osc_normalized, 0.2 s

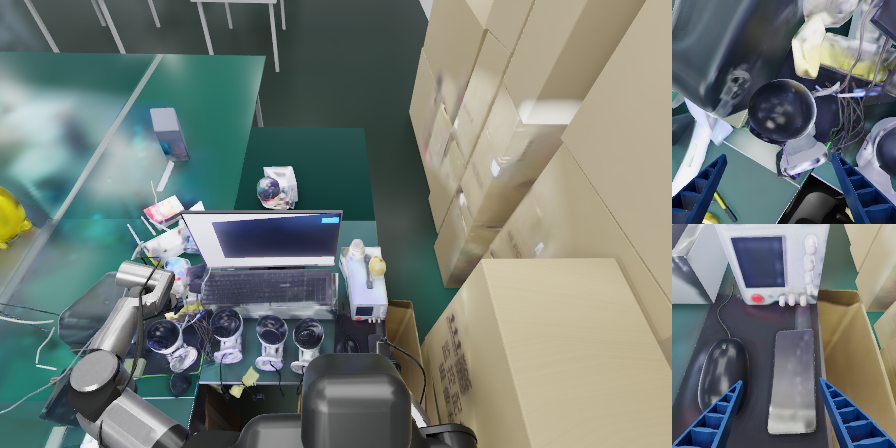R 357 -165 88, 74 3 -68, 3 -100 -1, 66. L 434 521 235, 9 28 -96, 46 -86 -21, 87. Camera -54 15 1294, 63 -4 -77, -3 -100 3

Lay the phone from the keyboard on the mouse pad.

[0.000, 0.000, 0.000, 0.000, 0.000, 0.000, -0.27, 0.000, 0.000, 0.000, 0.000, 0.000, 0.000, -0.74]
